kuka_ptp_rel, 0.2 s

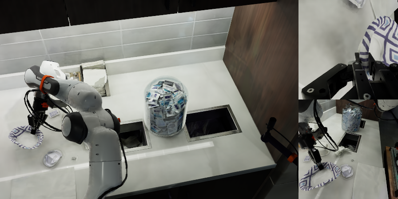R joints -4 59 40 -65 4 87 -36, 539 345 83, -65 34 -68, -60 31 73, 15. Camera -359 -95 1322, 63 -8 -77, -13 -99 0

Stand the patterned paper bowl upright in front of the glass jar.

PTP_REL {A1 0.11, A2 -0.10, A3 -0.21, A4 -0.01, A5 0.15, A6 0.03, A7 -0.11}
GRIP(15.1)
